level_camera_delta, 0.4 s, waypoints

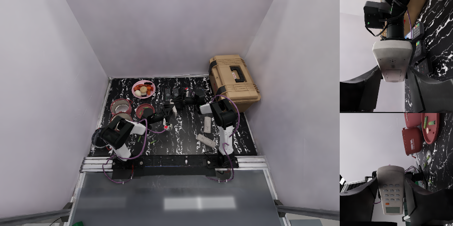R 18 809 549, -99 7 10, 5 98 -21, 49. L 16 799 500, 94 3 33, 4 98 -19, 49. Camera 952, 0 86 50, 100 0 0

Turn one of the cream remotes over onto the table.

R500500500500500500537 L500500500500500500457
